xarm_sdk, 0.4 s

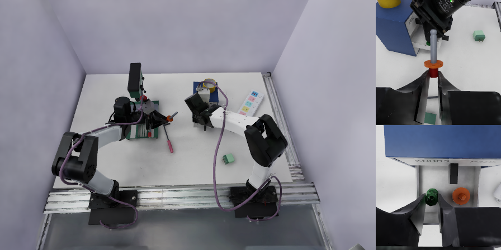R 370 -86 98, 70 -3 -71, -4 -100 0, 21. L 312 78 165, 18 -97 -14, -98 -19 0, 16. Camera -184 -2 954, 51 -2 -86, -3 -100 1
right.set_servo_cartesian([369.9, -86.4, 98.1, 179.9, -44.8, -2.4])
right.set_gripper_position(204)
left.set_servo_cartesian([312.1, 78.1, 164.8, 179.1, -81.9, -78.4])
left.set_gripper_position(152)

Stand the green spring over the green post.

right.set_servo_cartesian([366.0, -85.5, 109.0, 180.1, -44.9, -2.5])
right.set_gripper_position(387)
left.set_servo_cartesian([312.2, 78.1, 164.7, 179.1, -81.8, -78.2])
left.set_gripper_position(0)
